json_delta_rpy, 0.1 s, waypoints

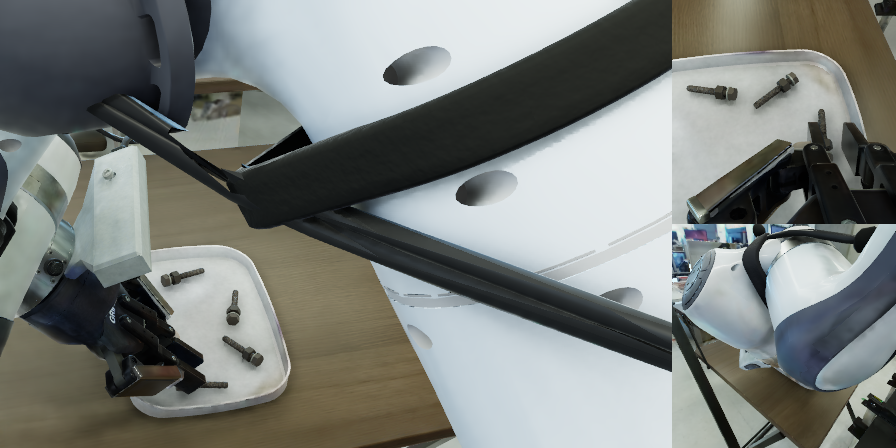R 485 147 32, 1 -72 -70, -100 -2 1, 22. Camera -97 213 690, 74 -22 -63, -17 -98 15

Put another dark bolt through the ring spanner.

{"arm": {"position": {"x": 2.2, "y": -1.9, "z": -7.0}, "rotation": {"roll": 0.4, "pitch": -0.3, "yaw": 0.0}}}
